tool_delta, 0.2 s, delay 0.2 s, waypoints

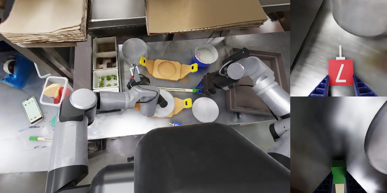R 297 757 278, -26 97 2, -7 0 -100, 20. L -58 760 354, -29 64 71, 93 0 38, 37. Camera 819, 0 95 30, 100 0 0

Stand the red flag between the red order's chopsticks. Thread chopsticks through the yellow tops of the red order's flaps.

R531511443501500500480 L524501453509483466488
